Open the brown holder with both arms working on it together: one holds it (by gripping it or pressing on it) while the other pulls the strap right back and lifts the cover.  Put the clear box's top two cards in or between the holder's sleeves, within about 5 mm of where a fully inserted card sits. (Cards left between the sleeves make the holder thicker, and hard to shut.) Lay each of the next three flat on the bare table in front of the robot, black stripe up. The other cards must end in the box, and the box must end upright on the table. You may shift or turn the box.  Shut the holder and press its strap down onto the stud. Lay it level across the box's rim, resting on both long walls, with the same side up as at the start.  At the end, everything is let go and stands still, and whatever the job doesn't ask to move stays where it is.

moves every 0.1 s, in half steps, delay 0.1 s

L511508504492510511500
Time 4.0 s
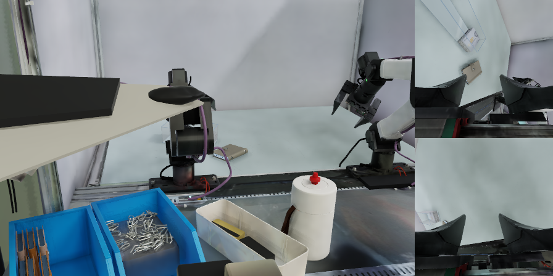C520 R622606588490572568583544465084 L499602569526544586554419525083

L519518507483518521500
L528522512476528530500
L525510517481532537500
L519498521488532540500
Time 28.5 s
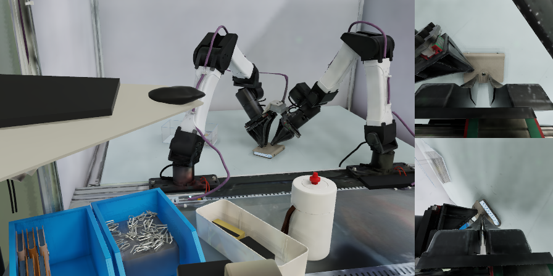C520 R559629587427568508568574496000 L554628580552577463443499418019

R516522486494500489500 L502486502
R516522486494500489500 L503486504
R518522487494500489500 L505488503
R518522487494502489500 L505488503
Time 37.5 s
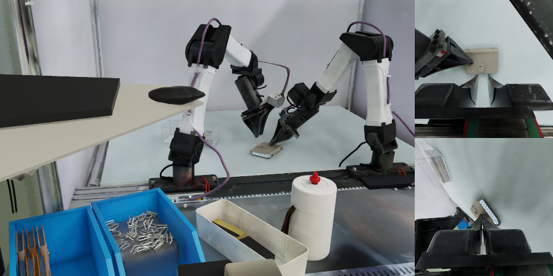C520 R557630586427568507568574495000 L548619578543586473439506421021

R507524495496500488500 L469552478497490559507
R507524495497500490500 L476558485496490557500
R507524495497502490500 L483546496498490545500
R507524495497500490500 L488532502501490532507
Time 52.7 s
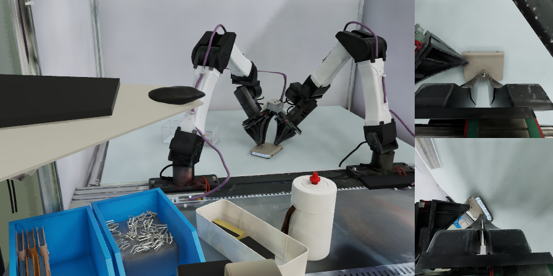C520 R561630587430571490570571512000 L552627580551578463442500419019

R518528487496500486500 L506492499
R518528487498502486500 L504492501
R516528487496500486500 L504494501
R516528487496500486500 L504492501
R516528487496500486500 L504494501
R516528487498500486500 L504494501
R516528487498500486500 L504494501
R516528487498502486500 L504494501
R516528487496502486500 L504494501
R518528487496500486500 L504494501
R516528487498500486500 L504494501
R516528487498500486500 L501492504497500496508
R516528487498500486500 L497490507
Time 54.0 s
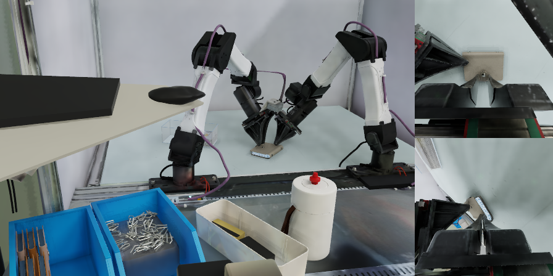C520 R561630587430571490570571512000 L552627580551577463442499419019

R516528487496502486500 L491486509497500492500
R516528487496502486500 L489486510497500492500
R516528487498500486500 L484484514497500492500
R516528487498500486500 L479484519499500494500
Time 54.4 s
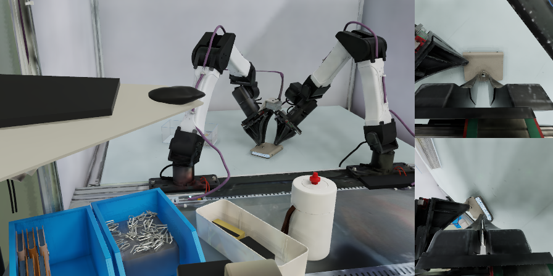C520 R561630587430571490570571512000 L552627580553575460441499419020

R516528487496500486500 L473486522499500496500
R516528487498500486500 L466490527501500496500
R516528487498500486500 L469492525
R518528487496502486500 L469500525
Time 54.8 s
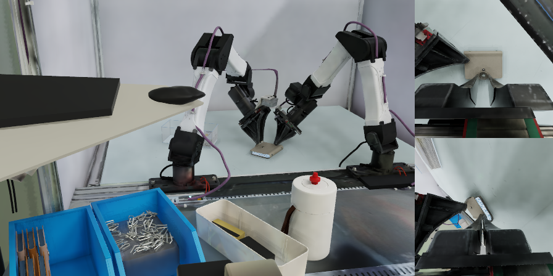C520 R561630587430571490570571512000 L550625581557570457441498419020

R518528487496502486500 L469506525507500503500
R516528487496500486500 L469508525507502503500
R516528487496500486500 L469514525507500505500
R516526487498500486500 L467518525509502507500
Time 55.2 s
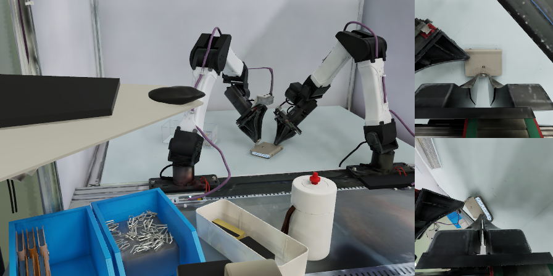C520 R561630587430571490570571512000 L549624582560567456442499419020

R516528487496502486500 L465522525509502509500
R516528487496502486500 L467522523510502511500
R518528487496502486500 L467522523510502513500
R516528487498500486500 L469524523510502515500
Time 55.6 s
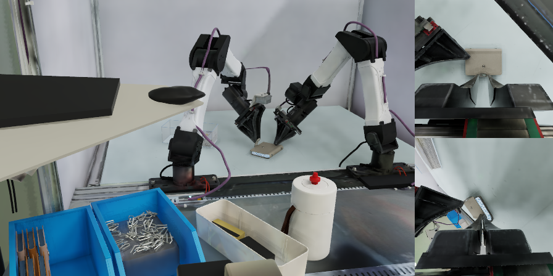C520 R561630587430571490570571512000 L548624583562565455442499419020

R516526487498500486500 L469524523512502514500
R518528487498502486500 L469524523512502514500
R518528487496502486500 L469524523512502514500
R518528487496502486500 L471524520512502514500
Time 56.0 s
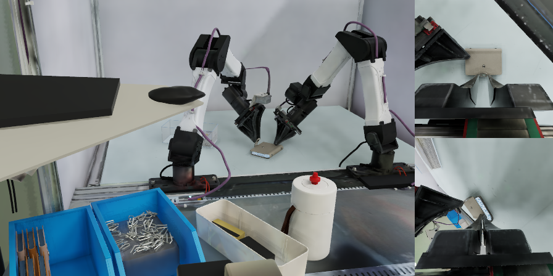C520 R561630587430571490570571512000 L548624583562565455442499419020

R516528487496502486500 L471522520512502514500
R518528487496502486500 L474522518510502515500
R518528487498500486500 L476522518510502513500
R516528487496500486500 L480522515510504513500
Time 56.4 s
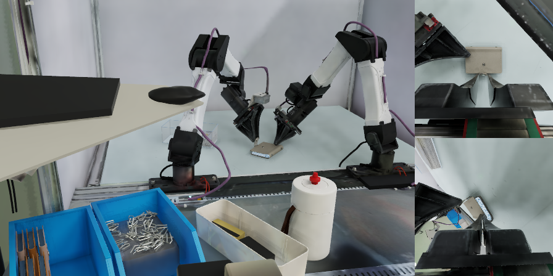C520 R561630587430571490570571512000 L547624584562565456443499418020

R518528487496500486500 L484520513510504513500
R518528487496502486500 L489520508508504513500
R518528487496502486500 L493518505508504511500
R518528487496502486500 L496516503505504509500
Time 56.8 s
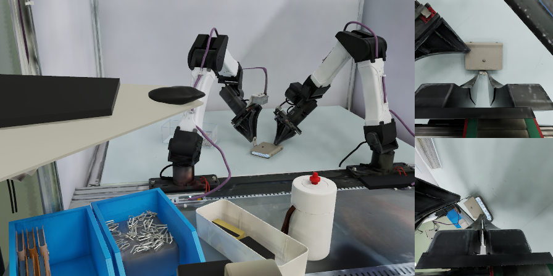C520 R561630587430571490570571512000 L545625585560567457443500418020

R518528487496502486500 L500514500503504506500
R518528487496502486500 L504510497
R518528487496502486500 L509506493
R518528487496502486500 L513504490
